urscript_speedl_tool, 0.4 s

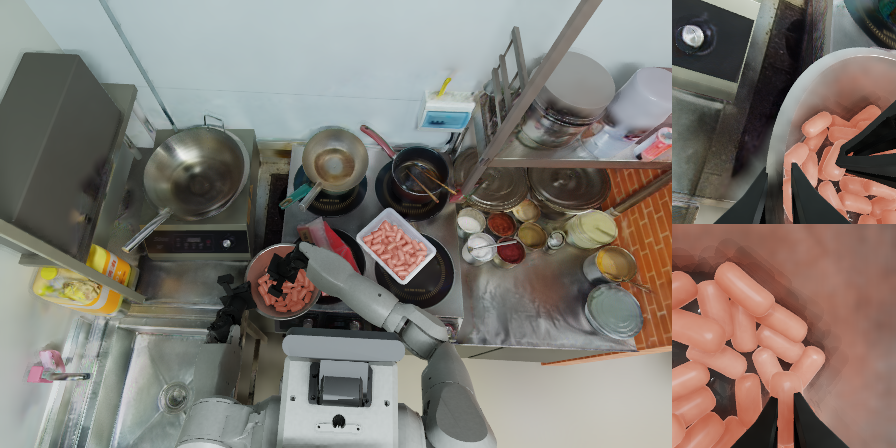R -197 1353 382, -55 83 -13, -80 -47 36, 8. L -272 1311 345, 12 60 79, 93 -35 12, 13. Camera 1408, 2 92 40, 100 -2 0

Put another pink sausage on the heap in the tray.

speedl(in_tool([0.032, -0.067, -0.192, 0.18, -0.34, 0.77]), a=5) # right
rq_move(244) # right
speedl(in_tool([0.000, 0.000, 0.000, 0.00, 0.00, 0.00]), a=5) # left
rq_move(232) # left
